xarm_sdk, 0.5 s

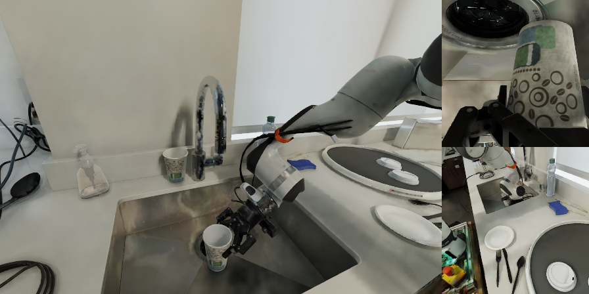R 468 397 -102, -12 84 -54, -99 -12 3, 78. Camera 122 550 395, 84 -36 -40, -37 -93 5
arm.set_servo_cartesian([467.7, 396.6, -101.5, 176.6, 57.5, -85.9])
arm.set_gripper_position(759)

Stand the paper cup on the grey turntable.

arm.set_servo_cartesian([462.3, 383.2, -26.6, 175.3, 57.4, -86.9])
arm.set_gripper_position(763)
